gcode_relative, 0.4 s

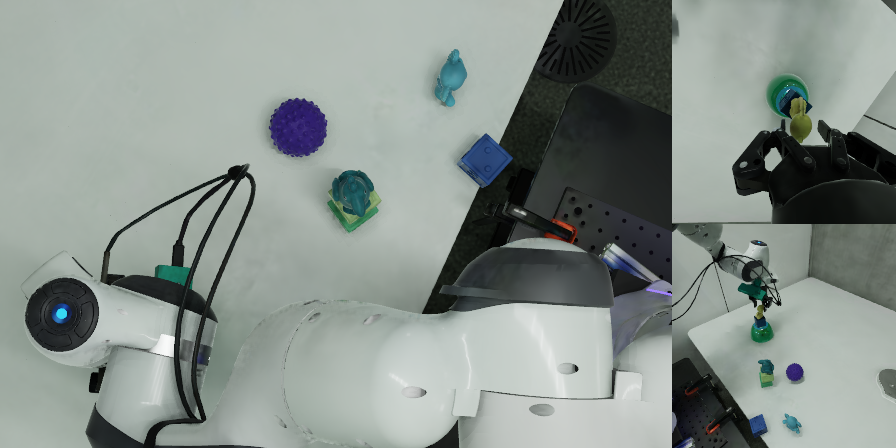R 626 254 195, 1 16 -99, -33 93 15, 61. Camera 415 59 1363, 1 -4 -100, -92 -40 0

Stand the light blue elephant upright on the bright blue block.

G91 G1 X-7.0 Y-15.8 Z52.6 A0.6 B1.2 C-4.5 S59.8
